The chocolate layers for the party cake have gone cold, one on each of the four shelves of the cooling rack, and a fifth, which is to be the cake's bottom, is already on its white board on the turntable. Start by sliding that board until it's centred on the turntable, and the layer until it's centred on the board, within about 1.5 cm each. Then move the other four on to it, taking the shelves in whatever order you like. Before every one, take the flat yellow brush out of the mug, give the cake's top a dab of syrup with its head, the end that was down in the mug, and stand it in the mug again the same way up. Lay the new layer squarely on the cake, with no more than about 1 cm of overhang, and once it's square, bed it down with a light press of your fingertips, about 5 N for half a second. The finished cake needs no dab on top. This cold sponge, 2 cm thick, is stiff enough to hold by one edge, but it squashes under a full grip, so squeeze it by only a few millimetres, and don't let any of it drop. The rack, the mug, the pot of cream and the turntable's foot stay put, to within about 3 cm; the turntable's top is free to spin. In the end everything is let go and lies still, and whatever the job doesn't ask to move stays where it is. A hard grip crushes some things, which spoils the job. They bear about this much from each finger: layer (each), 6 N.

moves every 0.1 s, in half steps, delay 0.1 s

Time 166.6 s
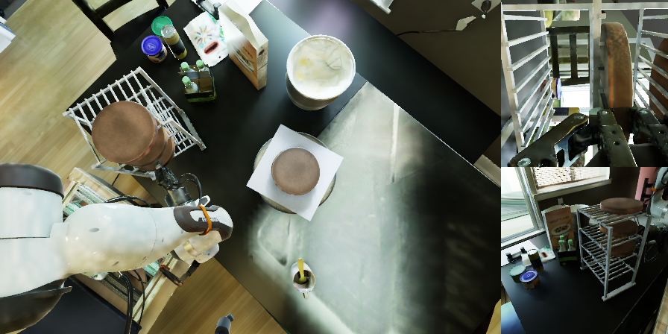C583 R415692278448502585499400501017e417579233

R512482486506500505500
R518466473512502508500
R535462450513512509500
R550464429512522508500
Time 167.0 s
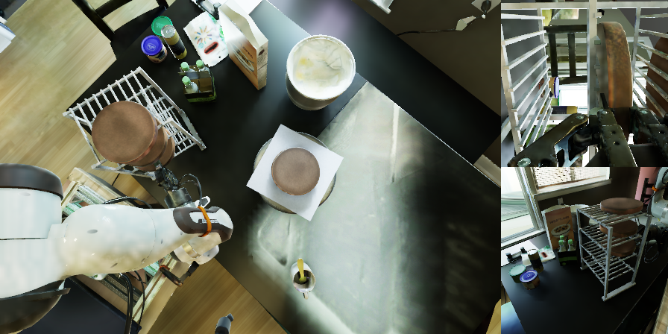C583 R416690276450499586500400499017e417578232

R551472427511524505500
R555476420509530504500
R554478422509534504500
R546482433509530504500
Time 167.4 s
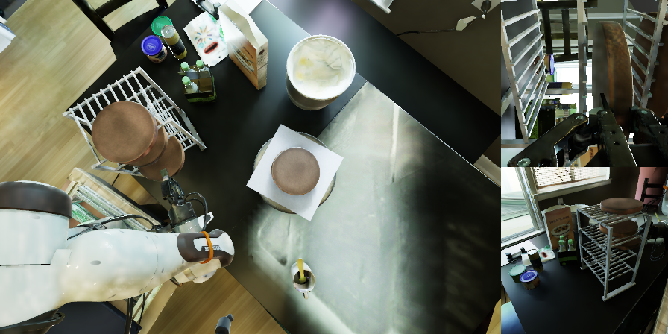C583 R425688266464498593500400498017e419578226

R559478444507536504500
R572476453507542504500
R561478467507534504500
R569470478507538504500
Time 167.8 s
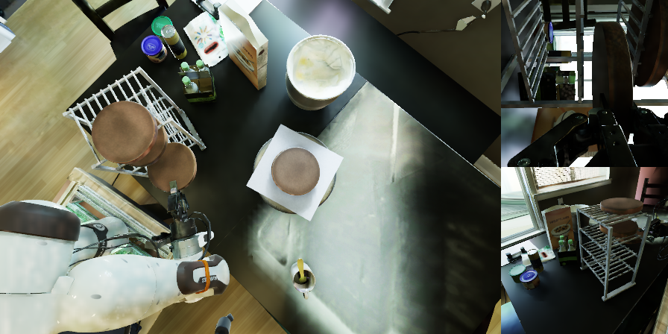C583 R434688258482498598499400498017e419577220

R580466488505540504500
R570466494505534504500
R575464497504536506500
R583466498502538505500
